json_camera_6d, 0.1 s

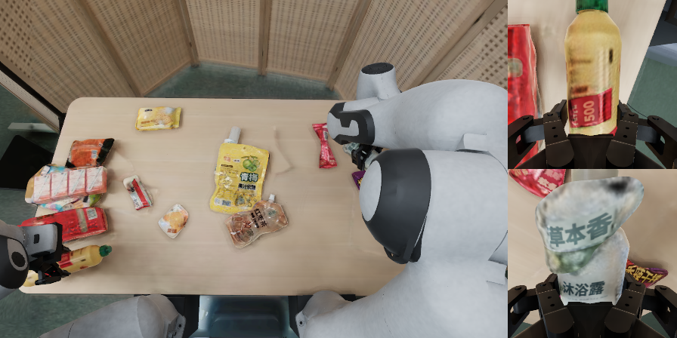R 369 -27 880, 25 64 73, 80 -57 22, 63. L -530 261 771, 5 48 88, 30 83 -47, 52. Camera 903, 1 -37 -93
{"right": {"position": [0.369, -0.027, 0.880], "rotation": [-0.552, -0.525, 0.647, 0.795, -0.565, 0.220], "gripper": 0.063}, "left": {"position": [-0.530, 0.261, 0.771], "rotation": [0.954, -0.283, 0.099, 0.295, 0.830, -0.473], "gripper": 0.052}}

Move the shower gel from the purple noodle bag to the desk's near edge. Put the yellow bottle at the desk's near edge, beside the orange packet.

{"right": {"position": [0.368, -0.027, 0.881], "rotation": [-0.562, -0.508, 0.653, 0.788, -0.568, 0.236], "gripper": 0.024}, "left": {"position": [-0.528, 0.262, 0.762], "rotation": [0.950, -0.290, 0.119, 0.311, 0.825, -0.471], "gripper": 0.012}}
